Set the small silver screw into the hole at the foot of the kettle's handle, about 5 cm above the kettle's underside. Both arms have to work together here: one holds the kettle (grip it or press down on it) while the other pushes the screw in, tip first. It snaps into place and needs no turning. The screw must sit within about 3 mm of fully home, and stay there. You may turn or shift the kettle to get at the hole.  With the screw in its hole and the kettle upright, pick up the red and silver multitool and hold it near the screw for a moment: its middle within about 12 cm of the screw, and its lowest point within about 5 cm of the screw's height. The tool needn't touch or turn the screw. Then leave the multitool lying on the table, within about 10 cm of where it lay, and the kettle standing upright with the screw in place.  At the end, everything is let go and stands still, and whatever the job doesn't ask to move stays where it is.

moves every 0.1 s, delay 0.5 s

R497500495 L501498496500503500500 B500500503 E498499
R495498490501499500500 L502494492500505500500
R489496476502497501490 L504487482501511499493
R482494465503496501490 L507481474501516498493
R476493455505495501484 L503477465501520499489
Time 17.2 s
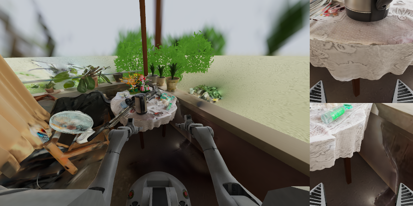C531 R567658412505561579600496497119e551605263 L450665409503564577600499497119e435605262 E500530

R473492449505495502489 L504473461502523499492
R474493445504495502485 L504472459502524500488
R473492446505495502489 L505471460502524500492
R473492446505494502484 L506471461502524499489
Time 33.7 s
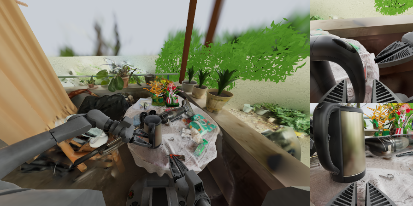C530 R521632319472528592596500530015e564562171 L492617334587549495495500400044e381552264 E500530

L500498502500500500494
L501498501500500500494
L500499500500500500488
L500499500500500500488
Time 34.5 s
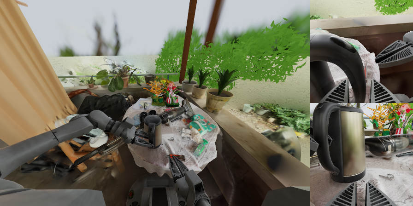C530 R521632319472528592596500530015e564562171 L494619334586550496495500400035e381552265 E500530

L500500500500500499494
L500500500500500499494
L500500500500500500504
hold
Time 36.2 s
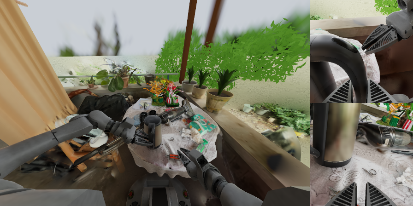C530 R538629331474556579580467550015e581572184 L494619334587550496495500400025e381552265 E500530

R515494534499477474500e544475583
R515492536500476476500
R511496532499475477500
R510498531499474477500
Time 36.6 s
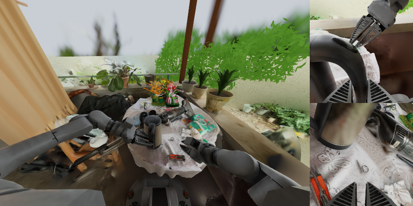C530 R542628340475569568551449570015e603584213 L494619334587550496495500400025e381552265 E500530

R510495534500473479500
R510493536500473481500
R508497533499473481500
R506497532500472482500
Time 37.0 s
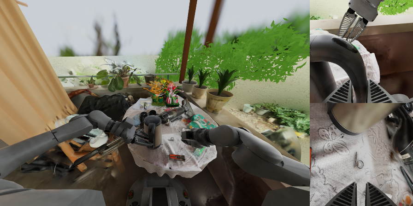C530 R546630351479581555498443582015e621574247 L494619334587550496495500400025e381552265 E500530

R503498531499470485500
R503500529498470486500
R502501528498470486500e486489545
R501501528498470486500e483484547
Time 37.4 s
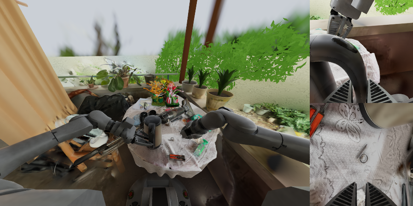C530 R548632359483588545456452576015e623567262 L494619334587550496495500400025e381552265 E500530

R502494534499469488500
R500496532498468490500
R500501528497468490500
R499502527497468491500e467475547
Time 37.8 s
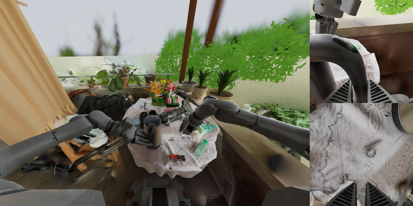C530 R550636368486593534419470550015e618567277 L494619334587550496495500400025e381552265 E500530

R497502525497467492500e462471546
R500496530498468493500
R497500521496471494500
R495503514494472495500e467459530
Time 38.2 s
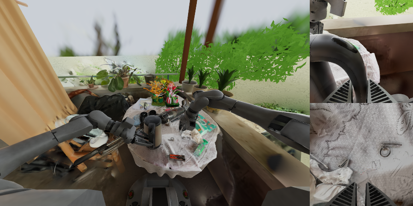C530 R552639379490597522401489503015e606561297 L494619334587550496495500400025e381552265 E500530

R500497515497479495500e478462522
R503493514498483496500e483466517
R502489513500490498500e490476511
R498487513502496499500
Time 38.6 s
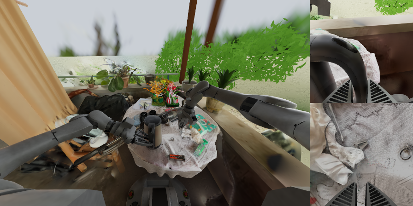C530 R552643387492599515406498466015e593553311 L494619334587550496495500400025e381552265 E500530

R498494507
R499499503
R500499502
R501499502
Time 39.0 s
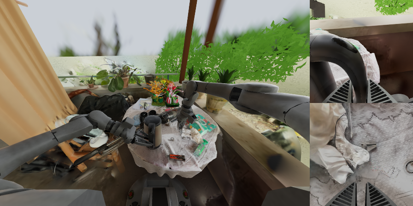C530 R552645388494599508415499447015e587545317 L494619334587550496495500400025e381552265 E500530

R500499502
hold
hold
hold
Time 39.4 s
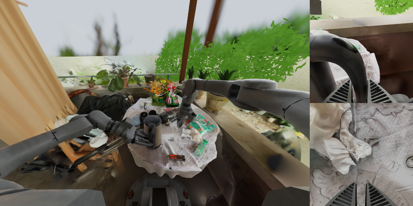C530 R552643390494599509416500445015e586542318 L494619334587550496495500400025e381552265 E500530

hold
R501505500500499500500
R501510500500498500500
R499512498
R498513497499498501500e504495500
R500514496499497501500e504493500
R495505504501497502500
R495504500
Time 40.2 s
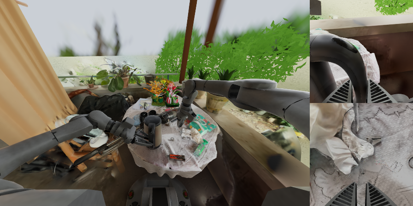C530 R552644391495599510417501444015e586542318 L494619334587550496495500400025e381552265 E500530

R498504499
R499505498
R499507498e500494501
R499507498e500493502
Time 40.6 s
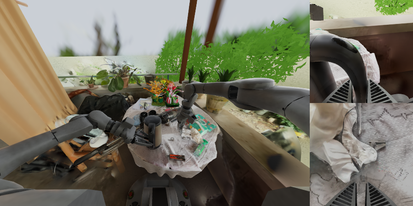C530 R553649390494599509419501442015e586541318 L494619334587550496495500400025e381552265 E500530

R494499504
R495502501
R497503498
R498503497
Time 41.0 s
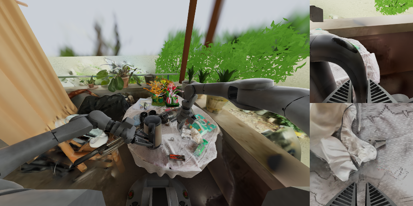C530 R554653389495600508419500441015e587541318 L494619334587550496495500400025e381552265 E500530

R498504497
R498504497e500495501
R498504497e500494501
R495498502
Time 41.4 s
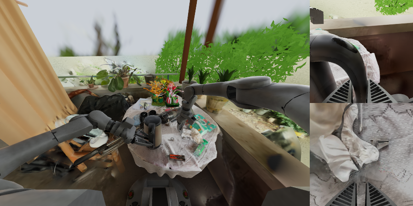C530 R553652391494599510420501441015e586540318 L494619334587550496495500400025e381552265 E500530

R496500500
R497502499
R497502498
R497501498
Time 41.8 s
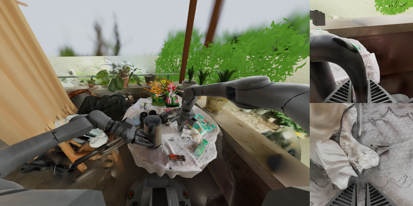C530 R553654390494599509420501441015e586540318 L494619334587550496495500400025e381552265 E500530

R497501497
R498502497
R498502497
R498501498
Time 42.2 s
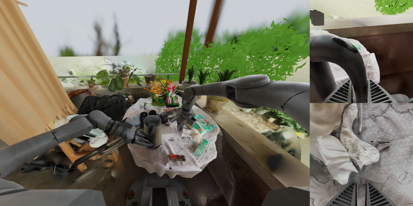C530 R553654390494599509420501441015e586539319 L494619334587550496495500400025e381552265 E500530

R498501498
hold
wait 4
R500501500
hold
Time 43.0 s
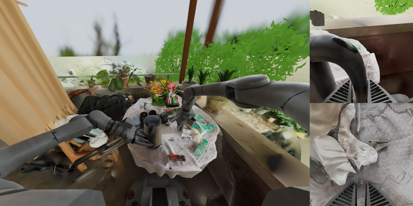C530 R552654390493599509420500441015e586539319 L494619334587550496495500400025e381552265 E500530

hold
hold
hold
hold
R500501501
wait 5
R501501500
hold
hold
hold
hold
R501501500500500499493
R501501500500500499493
hold
hold
hold
hold
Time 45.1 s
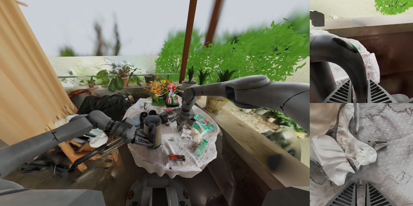C530 R552655390493599509419500441008e586539319 L494619334587550496495500400025e381552265 E500530

R501500499500500500496
R501500499
hold
hold
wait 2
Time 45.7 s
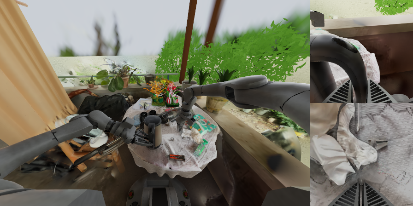C530 R552655390494599509420500441004e586539319 L494619334587550496495500400025e381552265 E500530

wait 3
R500497499
R500493499
R500484499
R499475501
R496474498500508503497
R493475495499515507497
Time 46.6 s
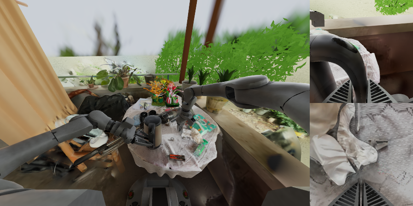C530 R552655390493599509420500440004e586539319 L494619334587550496495500400025e381552265 E500530

R497483489497522510497e523492490
R496489486496528512497e532496484
R497489490496531512497
R497491488495531512497
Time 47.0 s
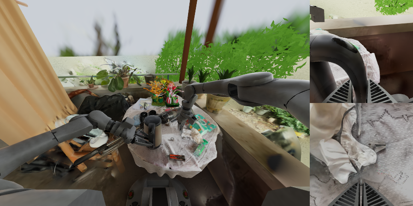C530 R552649389494599509418500442004e588537318 L494619334587550496495500400025e381552265 E500530

R495492487494530513497
R495493486492530513497
R497495484490530512497
R495495485490529512497
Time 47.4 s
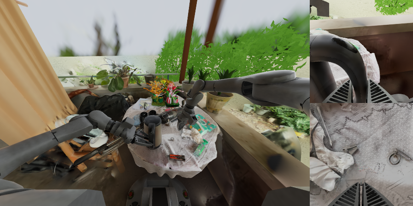C530 R549644383482598507405484474004e598535314 L494619334587550496495500400025e381552265 E500530

R494496485489529512497
R493496484487528513497
R492497484486528513497
R492498484485527512497
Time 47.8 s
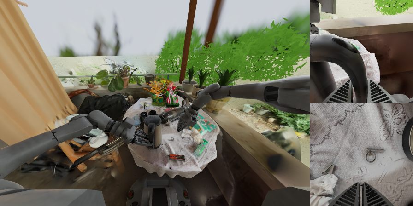C530 R545640376465593508410464524004e612537303 L494619334587550496495500400025e381552265 E500530

R491499483483526512497
R490499483482526512497e510510479
R489500483481525512497e509510480
R487501482481525513497
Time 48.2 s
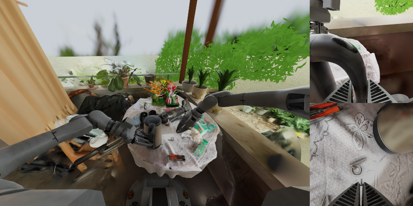C530 R541638370451587508436458564004e620539293 L494619334587550496495500400025e381552265 E500530

R486501484480523512497
R485501484479522512497
R484503484478522512497
R484503483478522512497
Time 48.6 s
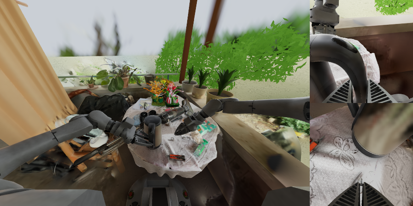C530 R537637364441580507468468589004e624541286 L494619334587550496495500400025e381552265 E500530

R483504483476520512497
R482505482475518512497
R481507484475517511497
R481507484474517511497
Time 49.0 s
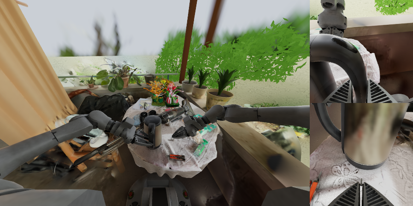C530 R529637356428569507508499600004e626544280 L494619334587550496495500400025e381552265 E500530

R480507483473516512497
R479508482473515512497
R478509482472513511497
R478509482472513511497
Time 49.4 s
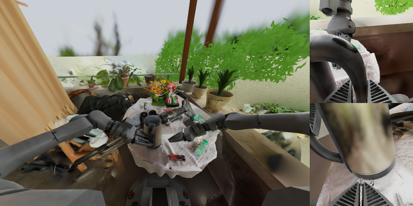C530 R521637349418557506532537587004e626547278 L494619334587550496495500400025e381552265 E500530

R476508482471511511497
R476510481470509512497
R475508483471508512497e485526506
R474508483471508511497e485527503
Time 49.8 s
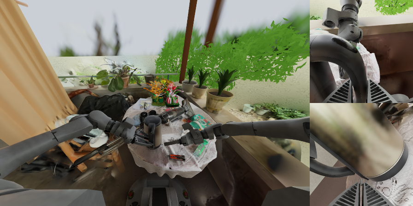C530 R513639344411545506539569561004e624551279 L494619334587550496495500400025e381552265 E500530

R477506488482505507497
R480503494495501502497
R483498502
R483496504
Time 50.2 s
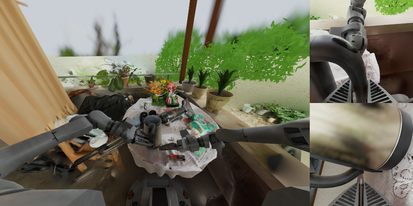C530 R504641337405532504532593521004e620558282 L494619334587550496495500400025e381552265 E500530

R488496505
R491496505
R495496506
R497496505
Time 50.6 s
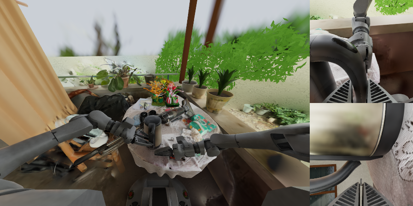C530 R496644332403526503526597499004e616564283 L494619334587550496495500400025e381552265 E500530

R498496505
R498496505
R498497506
R499497506
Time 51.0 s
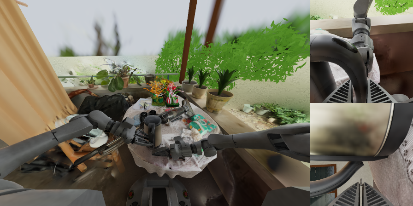C530 R492644332403526503526597499004e615565284 L494619334587550496495500400025e381552265 E500530

R499498504
R500499503
hold
hold
hold
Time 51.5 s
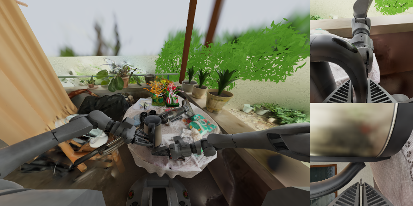C530 R492644333403525503525597499004e615565284 L494619334587550496495500400025e381552265 E500530

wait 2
R500499502
R501499503
R501499504
R501498504
R500498503
R500498503
